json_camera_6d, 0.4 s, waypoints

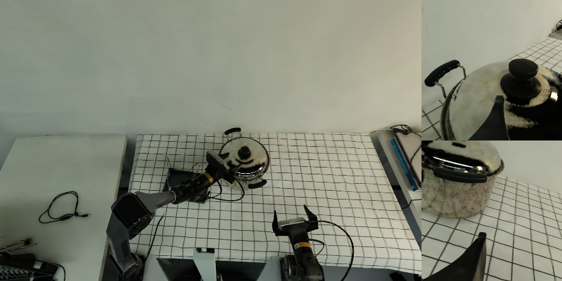R 291 259 895, 0 -60 80, 95 -24 -18, 100. L 89 81 987, 72 -44 53, 68 60 -43, 63. Camera 1066, -3 -56 -83
{"right": {"position": [0.291, 0.259, 0.895], "rotation": [-0.301, -0.764, -0.571, 0.954, -0.242, -0.179], "gripper": 0.100}, "left": {"position": [0.089, 0.081, 0.987], "rotation": [0.130, -0.667, -0.734, 0.677, 0.600, -0.426], "gripper": 0.063}}

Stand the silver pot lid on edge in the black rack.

{"right": {"position": [0.291, 0.259, 0.895], "rotation": [-0.301, -0.764, -0.571, 0.954, -0.242, -0.179], "gripper": 0.100}, "left": {"position": [0.091, 0.070, 0.983], "rotation": [0.102, -0.655, -0.749, 0.683, 0.593, -0.426], "gripper": 0.064}}
